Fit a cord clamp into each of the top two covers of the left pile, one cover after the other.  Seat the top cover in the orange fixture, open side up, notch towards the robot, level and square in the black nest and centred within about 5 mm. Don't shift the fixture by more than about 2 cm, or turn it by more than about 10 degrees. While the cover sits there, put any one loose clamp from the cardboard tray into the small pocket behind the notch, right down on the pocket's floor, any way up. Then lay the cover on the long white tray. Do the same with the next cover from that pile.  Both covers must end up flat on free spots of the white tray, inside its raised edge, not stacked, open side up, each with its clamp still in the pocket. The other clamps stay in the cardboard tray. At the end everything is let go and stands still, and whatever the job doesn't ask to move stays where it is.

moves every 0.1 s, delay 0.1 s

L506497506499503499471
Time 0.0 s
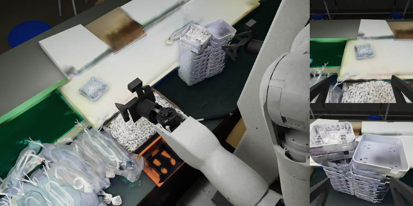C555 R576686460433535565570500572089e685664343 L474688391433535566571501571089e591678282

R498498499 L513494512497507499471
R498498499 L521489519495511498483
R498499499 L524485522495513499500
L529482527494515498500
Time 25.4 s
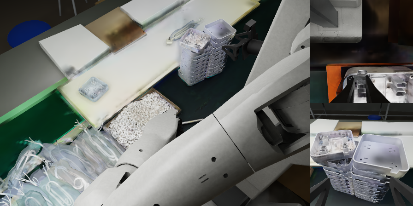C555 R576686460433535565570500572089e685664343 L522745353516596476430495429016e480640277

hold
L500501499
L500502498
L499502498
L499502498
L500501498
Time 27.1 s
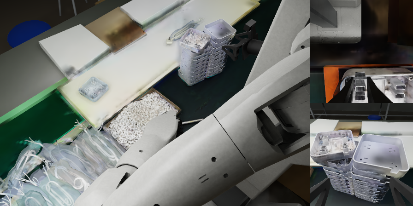C555 R576686460433535565570500572089e685664343 L522745352516596476430494429019e480640277

hold
hold
L496499504
L493498507
L493493507
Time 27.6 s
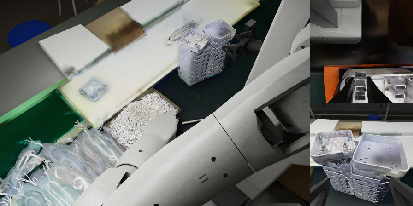C555 R576686460433535565570500572089e685664343 L522745352517595475430494429019e480640277

L494488507
L494482503501493501507
L495478501501486500507
L494482496500485501505
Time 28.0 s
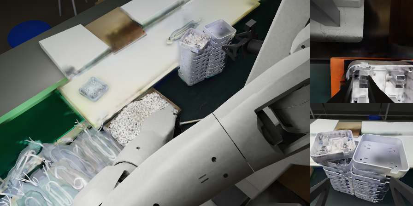C555 R576686460433535565570500572089e685664343 L521741355519596478434496425023e479638277

L494488494500486501500
L498490494500484500500
L499490493500482499500
L498491492500479500500
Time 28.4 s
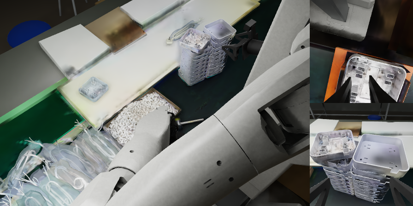C555 R576686460433535565570500572089e685664343 L520736355524596484453496412025e479634271

L498492491500476500500e507490477
L499495488500474500500e508489475
L502498485499473499500
L503499483498473499500
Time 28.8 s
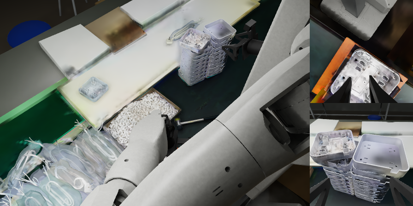C555 R576686460433535565570500572089e685664343 L518734354528596496487499401025e481630264

L501498487499473500500
L499497489500473500500
L501497487500473499500
L502498486499474499500
